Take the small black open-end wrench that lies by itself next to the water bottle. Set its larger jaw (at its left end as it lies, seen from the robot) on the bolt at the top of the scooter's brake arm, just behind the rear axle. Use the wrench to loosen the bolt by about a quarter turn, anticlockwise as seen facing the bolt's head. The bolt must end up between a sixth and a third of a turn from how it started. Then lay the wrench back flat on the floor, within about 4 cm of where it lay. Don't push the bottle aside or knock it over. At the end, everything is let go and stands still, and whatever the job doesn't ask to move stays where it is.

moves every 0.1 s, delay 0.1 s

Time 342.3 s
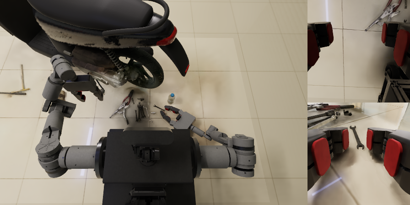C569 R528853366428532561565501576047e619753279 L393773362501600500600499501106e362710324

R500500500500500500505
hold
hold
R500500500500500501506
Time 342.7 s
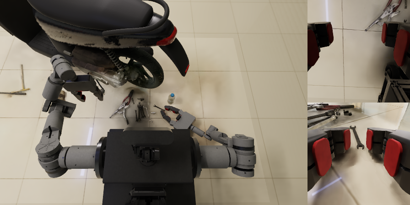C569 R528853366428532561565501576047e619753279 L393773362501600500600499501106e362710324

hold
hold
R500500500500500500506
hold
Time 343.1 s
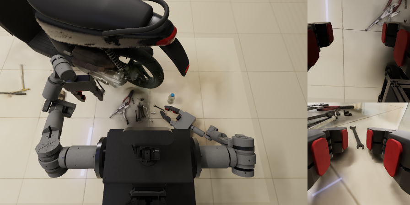C569 R528853366427531561565501576049e618754279 L393773362501600500600499501106e362710324

hold
R500500500500500500506
hold
hold
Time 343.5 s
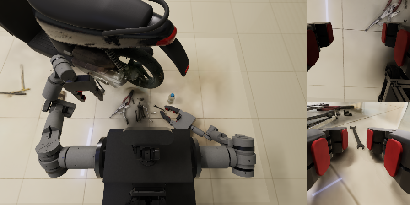C569 R528853366427531561565501576047e618754279 L393773362501600500600499501106e362710324

hold
hold
hold
hold
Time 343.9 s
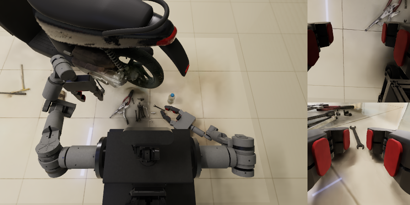C569 R528853366427531561565501576047e618754279 L393773362501600500600499501106e362710324

hold
hold
hold
hold
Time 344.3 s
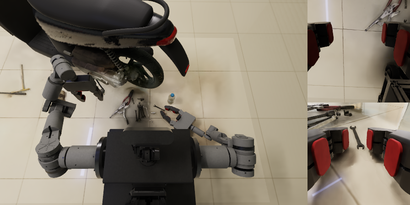C569 R528853366427531561565501576049e618754279 L393773362501600500600499501106e362710324

hold
hold
hold
hold
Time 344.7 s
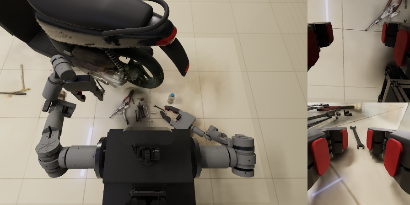C569 R528853366427531561565501576048e618754279 L393773362501600500600499501106e362710324

hold
hold
hold
hold
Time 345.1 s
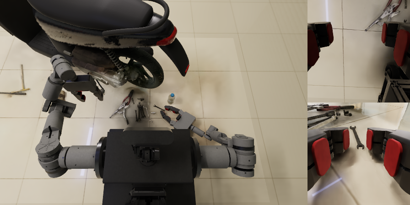C569 R528853366427531561565501576047e618754279 L393773362501600500600499501106e362710324

hold
hold
hold
R500500500500500500505
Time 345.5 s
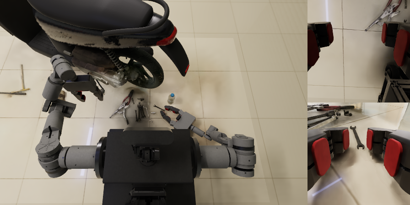C569 R528853366427531561565501576049e618754279 L393773362501600500600499501106e362710324

hold
hold
R500500501500500500506
hold
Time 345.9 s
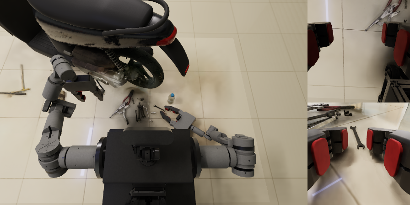C569 R528853366427531561565501576049e618754279 L393773362501600500600499501106e362710324

hold
hold
hold
hold
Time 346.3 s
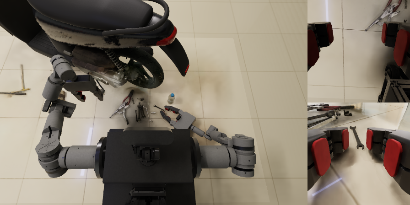C569 R528853366427531561565501576048e618754279 L393773362501600500600499501106e362710324

R501497500
R501494499
R503496499
R504499499
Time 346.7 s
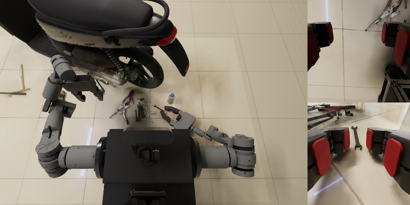C569 R528852364427531561564502577040e621753279 L393773362501600500600499501106e362710324

R503499498501499499516
R502499498
R502500499500499500508
R501501500500499500507
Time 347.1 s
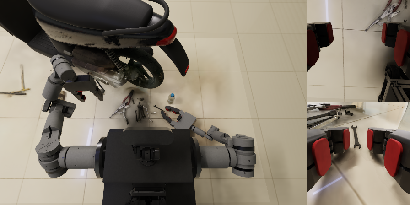C569 R529852364427532560564501577050e622752278 L393773362501600500600499501106e362710324

R500502501
R500502501500500500513
R499501500
R499501500500500500505
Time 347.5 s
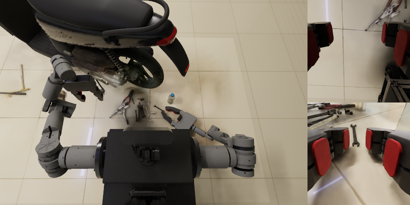C569 R530853364427532560564501577048e621753279 L393773362501600500600499501106e362710324

R500502500
R500502500
hold
hold
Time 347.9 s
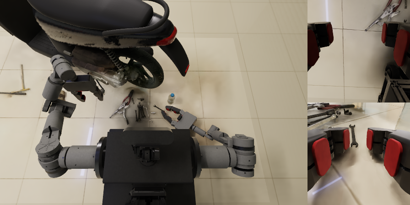C569 R531853365427532560564501577047e620753279 L393773362501600500600499501106e362710324

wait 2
R500501500501500499500
R500501500502500499500
R499501499502501499495
R497500498501501499492
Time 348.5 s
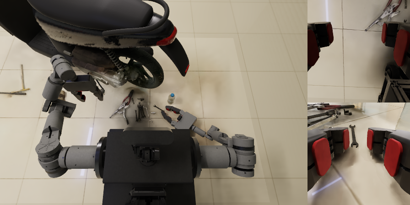C569 R530853365427531561564500577045e619753278 L393773362501600500600499501106e362710324

R498501498500501499492
R499501499500501500492
R499501498500501500492
R498500498500501500495
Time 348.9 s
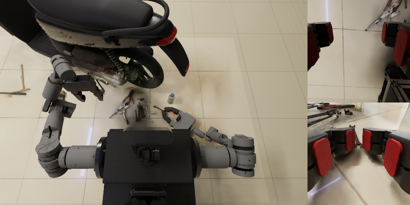C569 R529853364428531562565500576020e619754277 L393773362501600500600499501106e362710324

R498501498500501500492
R497501498500501500495
R497500499500502500500
hold
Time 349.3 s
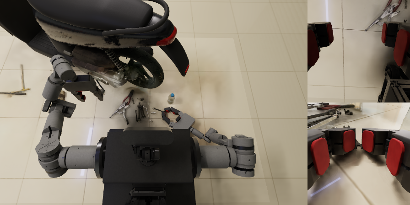C569 R528853363429531563567500575003e619754276 L393773362501600500600499501106e362710324

hold
R500500500500500500506
hold
hold
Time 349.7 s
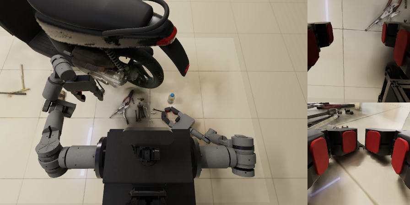C569 R527853363429531563567500574003e620754275 L393773362501600500600499501106e362710324

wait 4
R500499500500500500490
R500498500
R501498500
R500497500
R500496501499500499498
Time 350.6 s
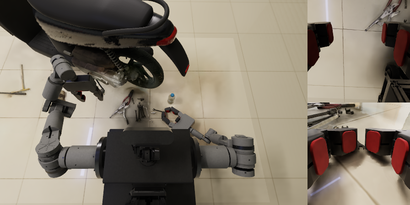C569 R527853362429532563567500575003e621754275 L393773362501600500600499501106e362710324

R500496501499500498498e517494499
R501498500498500497498
R501498500497500497498
R501499501497500496498
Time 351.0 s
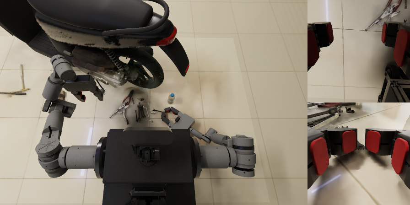C569 R527853361430536562567500575003e628751274 L393773362501600500600499501106e362710324

R501499502496500496498
R500499501496500495498
R500499501496500494498
R501500500495500494498
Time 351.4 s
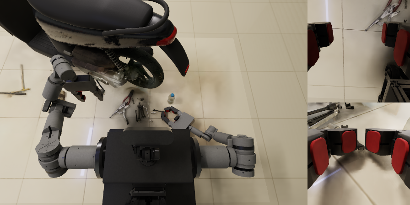C569 R527852362433544560567500575003e634748274 L393773362501600500600499501106e362710324

R501501500495500495498
R501501501496500495498
R500501500496500495498
R500500500497500498498
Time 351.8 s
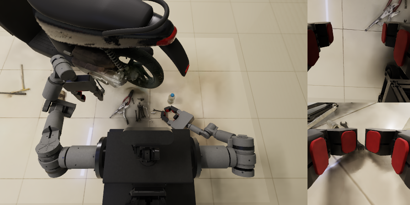C569 R527852363437552557567499575003e638746274 L393773362501600500600499501106e362710324

hold
hold
hold
hold
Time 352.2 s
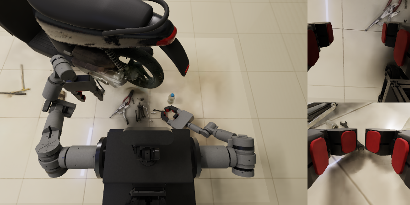C569 R527852363437554556567500574003e639745274 L393773362501600500600499501106e362710324

R499499501498500497498
R498498501496501494498
R499499500495501494498
R498501498494500494498
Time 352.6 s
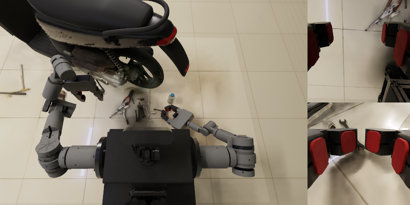C569 R528851364441559555568498574003e638747270 L393773362501600500600499501106e362710324

R499503499494500493498
R499502499494500493498
R499502499493500493498
R499501500493500493498
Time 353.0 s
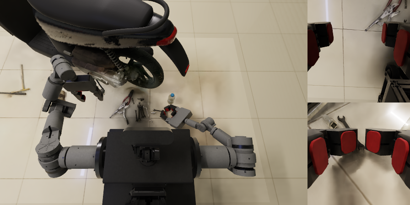C569 R527853363447570549567499574002e632752265 L393773362501600500600499501106e362710324

R499500500496500496499
hold
hold
hold
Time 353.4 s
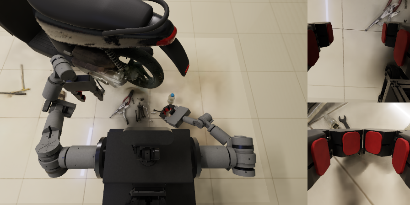C569 R525852363450574545567500574002e628753266 L393773362501600500600499501106e362710324

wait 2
R501496500
R500492501
R503491499504499504540
R505491497507497508540
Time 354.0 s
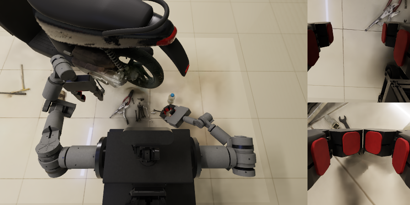C569 R526850363449573546567500574002e630752267 L393773362501600500600499501106e362710324

R509493496507497509540
R502490497506497509505
R508495502504499505520
R513500502505500506500
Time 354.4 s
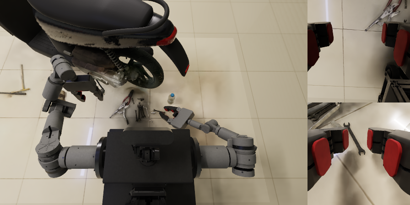C569 R527847361439562550563500577049e643743273 L393773362501600500600499501106e362710324

R508500499508498510506
R506500500506498507513
R501498499505498506500
R502499498506499508509
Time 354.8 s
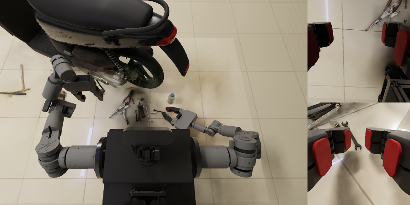C569 R531848361433551553562500578046e644737285 L393773362501600500600499501106e362710324

R501499496506498507506
R501501495505498506500
R501500497505498507514
R500499496505498507500
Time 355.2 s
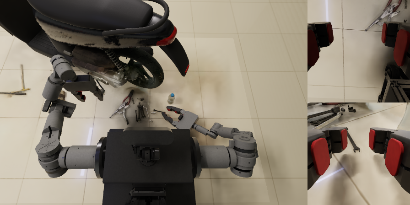C569 R532847361427540556561500579055e639741286 L393773362501600500600499501106e362710324

R499499497503499505500
R498501498501499503516
R499502499
R499502499500500500506
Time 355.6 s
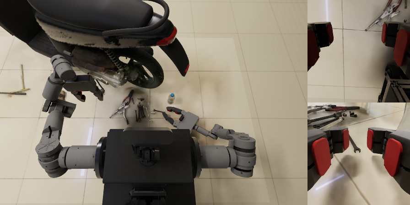C569 R533848361424533556560500580045e632746285 L393773362501600500600499501106e362710324

R499502499500500500512
R500503500
R500503500500500500513
R499503500
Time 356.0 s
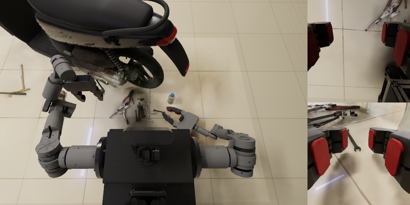C569 R532849360424533556559500580054e631747285 L393773362501600500600499501106e362710324

R499503500
R499502500500500500514
hold
hold
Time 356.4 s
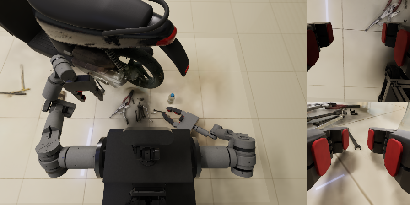C569 R532850360424533556559500580044e630747285 L393773362501600500600499501106e362710324

R500500500500500500516
hold
R500500500500500500507
R500500500500500500507
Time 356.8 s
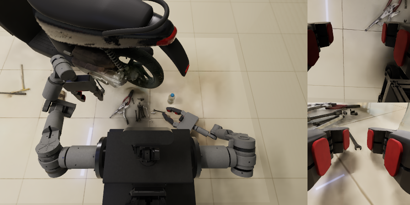C569 R532850360424533556559500580052e630747285 L393773362501600500600499501106e362710324

hold
R500500500500500500514
hold
hold
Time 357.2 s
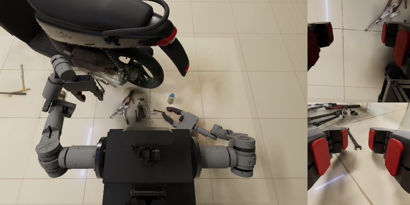C569 R532850360424533556559500581043e630747285 L393773362501600500600499501106e362710324

R500500500500500500514
hold
R500500500500500500505
R500500500500500500512
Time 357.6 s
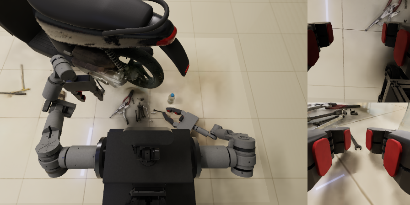C569 R532850360424533556559500581049e629747285 L393773362501600500600499501106e362710324

hold
R500500500500500500509
R501500500500500500505
hold
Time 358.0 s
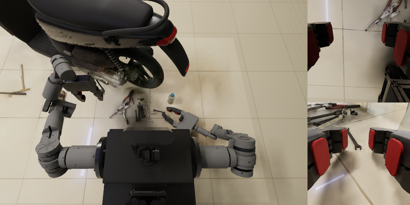C569 R532850360424533556559500580045e629747285 L393773362501600500600499501106e362710324

R500500500500500500514
hold
hold
R500500500500500500516
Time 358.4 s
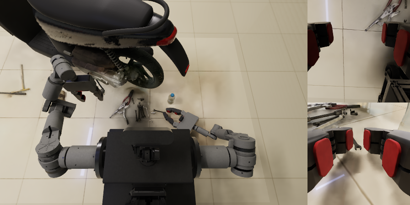C569 R532850360424533556559500581044e630747285 L393773362501600500600499501106e362710324

hold
R500500500500500500506
R500500500500500500512
hold
